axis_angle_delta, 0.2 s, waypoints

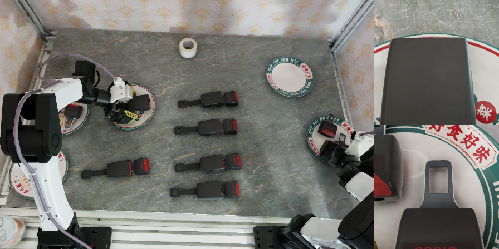R 260 -512 32, 64 -31 -71, -44 -90 -1, 75. L 429 170 27, 10 -82 -57, -99 -12 0, 82. Camera 3 8 839, 40 -2 -92, -1 -100 2

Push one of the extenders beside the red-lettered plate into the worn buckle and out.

right position: -0.2 0.1 -0.2; rotation: 0.42 0.82 -0.40 0.8; gripper: 7.4
left position: 0.0 0.1 0.2; rotation: 0.47 -0.88 -0.07 0.3; gripper: 8.3
